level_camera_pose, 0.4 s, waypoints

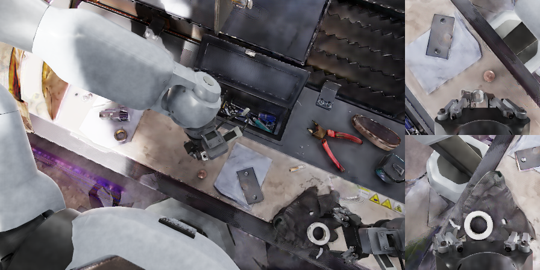R 318 723 -48, -25 97 -2, -10 0 100, 79. L 6 720 157, 7 99 -14, -88 -1 -47, 26. Camera 773, 0 96 29, 100 0 0
R580681238475597498490500600079 L501680289507599486412499453026

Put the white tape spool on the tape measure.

R578684238475597497491500600080 L483679294510599488426500432011
